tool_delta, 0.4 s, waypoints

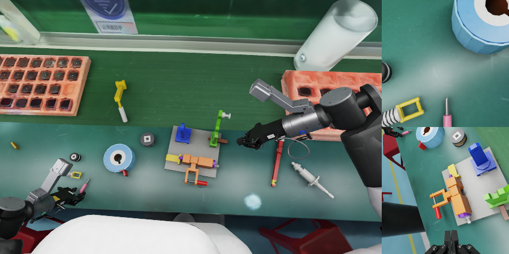R 147 576 155, -66 74 -10, 42 47 78, 0. L -436 814 16, 14 96 24, 88 -1 -47, 34. Camera 841, 0 94 33, 100 0 0

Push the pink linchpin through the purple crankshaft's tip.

R500500500 L500500511501499500488
